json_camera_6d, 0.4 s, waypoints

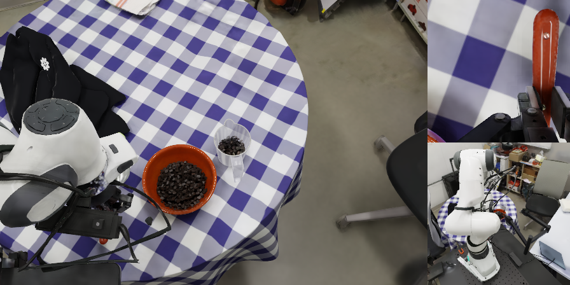R -219 145 778, -1 53 85, -99 -12 6, 15. Camera 822, 0 -44 -90
{"arm": {"position": [-0.219, 0.145, 0.778], "rotation": [-0.131, 0.837, -0.531, -0.991, -0.117, 0.061], "gripper": 0.015}}

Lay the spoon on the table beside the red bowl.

{"arm": {"position": [-0.209, 0.158, 0.799], "rotation": [-0.079, 0.842, -0.534, -0.997, -0.070, 0.038], "gripper": 0.000}}
